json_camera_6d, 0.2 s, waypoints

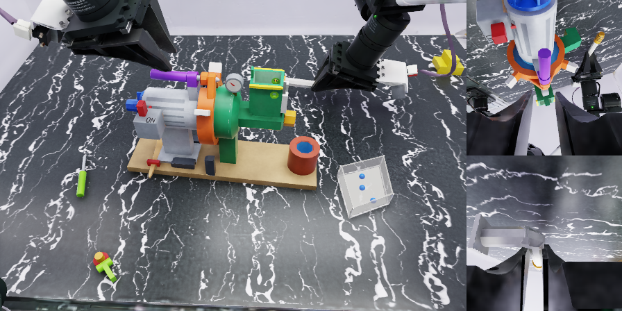R 182 -146 723, -23 49 84, -21 82 -54, 16. L -100 -136 476, 30 47 83, 14 -88 45, 28. Camera 483, -2 -67 -74
{"right": {"position": [0.182, -0.146, 0.723], "rotation": [0.952, 0.294, 0.084, -0.205, 0.819, -0.537], "gripper": 0.016}, "left": {"position": [-0.100, -0.136, 0.476], "rotation": [-0.945, 0.020, 0.327, 0.138, -0.880, 0.454], "gripper": 0.028}}

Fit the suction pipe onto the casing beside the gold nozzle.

{"right": {"position": [0.180, -0.165, 0.689], "rotation": [0.983, 0.169, 0.067, -0.115, 0.866, -0.487], "gripper": 0.000}, "left": {"position": [-0.100, -0.136, 0.476], "rotation": [-0.944, 0.019, 0.328, 0.140, -0.880, 0.453], "gripper": 0.028}}
